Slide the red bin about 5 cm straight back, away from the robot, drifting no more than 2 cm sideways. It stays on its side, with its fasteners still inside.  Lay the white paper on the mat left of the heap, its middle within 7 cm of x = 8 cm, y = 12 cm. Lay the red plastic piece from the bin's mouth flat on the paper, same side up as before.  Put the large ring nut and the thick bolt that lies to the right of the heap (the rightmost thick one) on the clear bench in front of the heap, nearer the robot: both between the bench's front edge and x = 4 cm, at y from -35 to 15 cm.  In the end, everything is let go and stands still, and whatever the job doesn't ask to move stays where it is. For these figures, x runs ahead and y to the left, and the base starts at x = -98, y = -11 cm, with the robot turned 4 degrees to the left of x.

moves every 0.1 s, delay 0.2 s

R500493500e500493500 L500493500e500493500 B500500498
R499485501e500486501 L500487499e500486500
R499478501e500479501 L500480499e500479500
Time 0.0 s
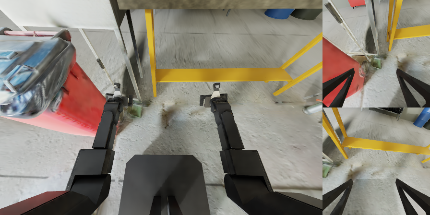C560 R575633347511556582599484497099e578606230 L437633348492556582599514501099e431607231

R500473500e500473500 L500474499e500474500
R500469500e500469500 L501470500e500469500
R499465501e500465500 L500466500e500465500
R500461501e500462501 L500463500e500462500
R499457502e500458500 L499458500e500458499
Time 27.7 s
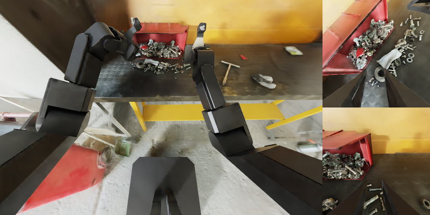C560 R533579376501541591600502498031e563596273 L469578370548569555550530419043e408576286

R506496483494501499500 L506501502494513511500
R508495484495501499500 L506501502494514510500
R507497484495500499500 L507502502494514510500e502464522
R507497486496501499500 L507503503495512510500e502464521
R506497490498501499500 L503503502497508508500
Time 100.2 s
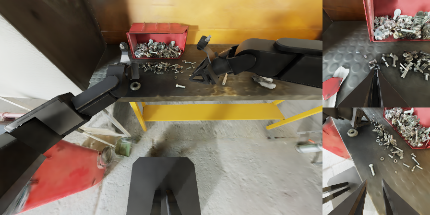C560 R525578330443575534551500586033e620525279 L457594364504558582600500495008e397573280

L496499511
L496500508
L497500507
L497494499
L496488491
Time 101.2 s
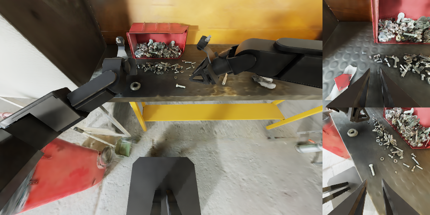C560 R525578330443575534551500586033e620525279 L456585359502561579600500498033e396569282

L501475488503501499509
L499480496504501501505
L498486498503501501500
L499492499
L499492498
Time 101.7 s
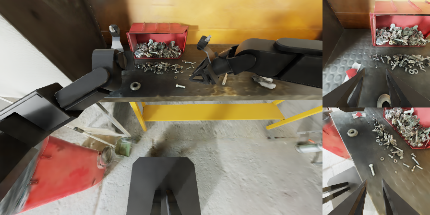C560 R525578330443575534551500586033e620525279 L456577355503559580600499497049e394566283

L499492498
L499492499
L499493500
L499496500
L499498499
hold
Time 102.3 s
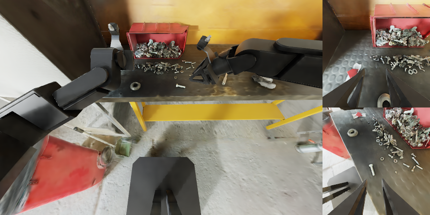C560 R525578330443575534551500586033e620525279 L456576355503558581600500497049e393565283

hold
hold
hold
hold
hold
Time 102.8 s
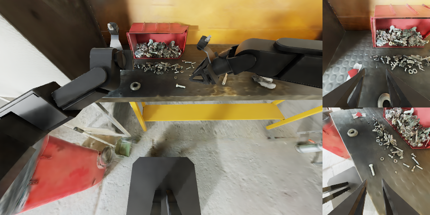C560 R525578330443575534551500586033e620525279 L456576355503558581600500497049e393565283

hold
hold
hold
hold
hold
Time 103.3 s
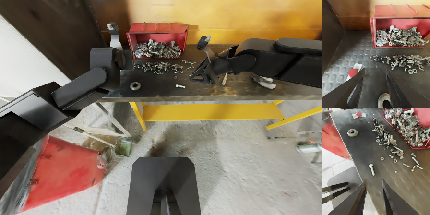C560 R525578330443575534551500586033e620525279 L456576355503558581600500497049e393565283

hold
hold
hold
hold
hold
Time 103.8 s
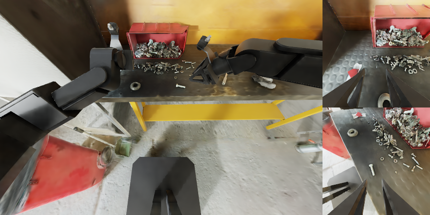C560 R525578330443575534551500586033e620525279 L456576355503558581600500497049e393565283

done
